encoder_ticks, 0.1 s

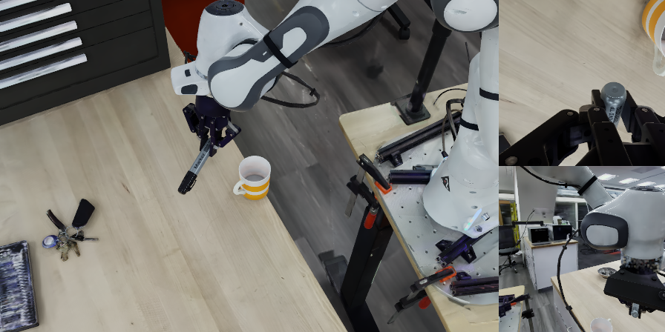R joints -21 13 -8 -130 25 146 -88, 501 -246 146, 18 13 -98, -63 78 -1, 21. Camera 669 538 1207, -18 -55 -82, -95 32 0
1814,2201,1952,572,2331,3704,1046,21

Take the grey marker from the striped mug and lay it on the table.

1776,2308,1996,662,2434,3713,960,0
